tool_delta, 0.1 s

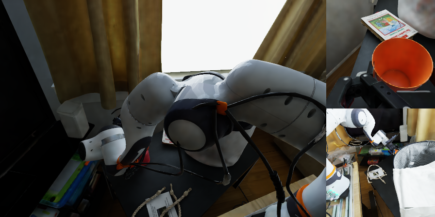R -70 682 566, 57 53 62, 73 0 -68, 78. Camera 859, 4 62 78, 100 -6 0

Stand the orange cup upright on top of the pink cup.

R493500502497499501467
